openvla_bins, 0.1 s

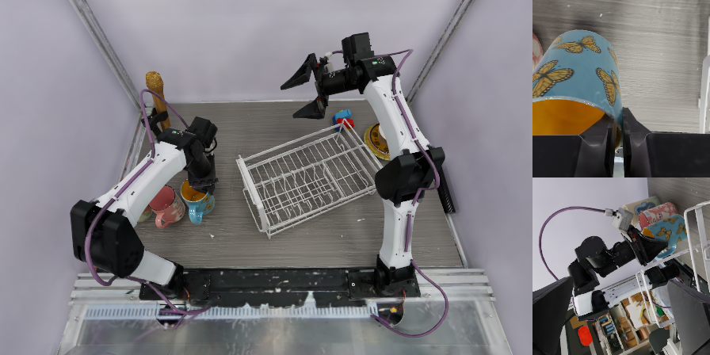R 69 -210 725, -89 8 44, 39 62 68, 89. L -172 38 809, 3 33 95, 99 -13 2, 6. Camera 856, -2 -49 -87

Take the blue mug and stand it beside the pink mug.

128 128 128 128 128 128 255 128 131 133 126 129 128 0
